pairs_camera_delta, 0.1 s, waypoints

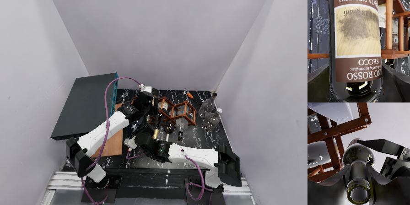R -50 112 707, -35 -50 79, -47 -63 -61, 27. L -24 40 759, 25 -20 95, 97 4 -24, 72. Camera 875, 3 -63 -78

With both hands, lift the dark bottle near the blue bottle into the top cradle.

R: position x=-13 y=+1 z=+0 rotation rx=-0.6 ry=-3.0 rz=-3.2 grip=-14 | L: position x=-4 y=-4 z=-6 rotation rx=+0.9 ry=-0.7 rz=+3.3 grip=-15
